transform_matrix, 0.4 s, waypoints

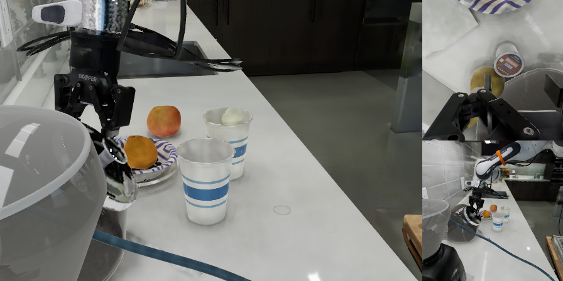R 665 -140 116, 12 21 -97, -87 49 0, 66. Camera 450 498 413, 4 -91 -41, -100 -4 0
matrix: -0.474 -0.873 0.119 0.665 -0.847 0.488 0.212 -0.140 -0.243 0.000 -0.970 0.116; gripper: 0.066

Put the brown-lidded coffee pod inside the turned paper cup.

matrix: -0.464 -0.878 0.115 0.677 -0.855 0.478 0.202 -0.125 -0.233 -0.004 -0.973 0.047
